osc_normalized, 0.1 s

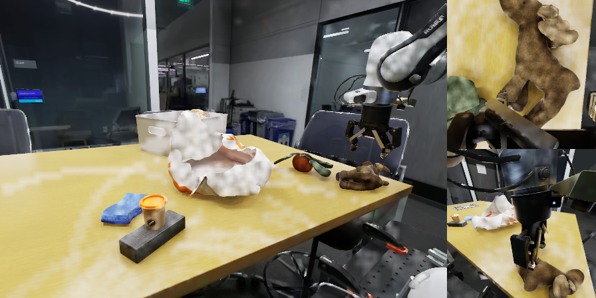R 306 -236 109, 3 -15 -99, -100 8 -5, 83. Camera 29 545 296, 78 -57 -26, -59 -81 4

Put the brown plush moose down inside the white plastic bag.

[-0.002, -0.006, -0.021, 0.000, 0.000, 0.000, -1.00]
